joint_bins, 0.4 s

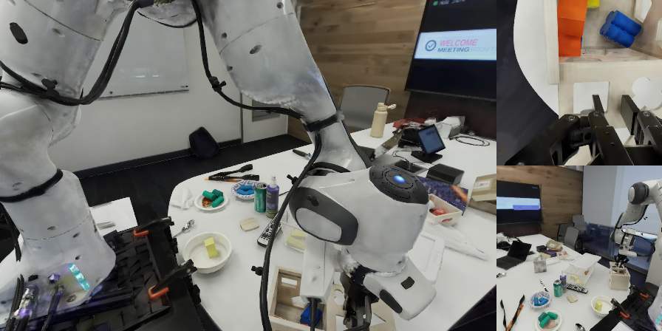R joints -26 38 -13 -117 36 153 -21, 459 -357 141, 11 10 -99, 73 67 15, 25. Camera 124 -517 628, 47 77 -43, 85 -52 -1

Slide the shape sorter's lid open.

133 115 122 120 123 122 131 77
